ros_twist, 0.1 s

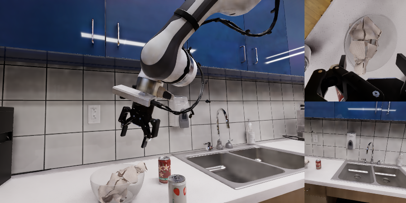R 550 324 215, 26 24 -94, 72 60 35, 87. Camera 46 446 310, 93 -36 8, -36 -93 -3

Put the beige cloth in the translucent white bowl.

twist: {linear: {x: 0.005, y: 0.003, z: -0.007}, angular: {x: 0.00, y: 0.00, z: 0.00}}
gripper: {position: 0.087}
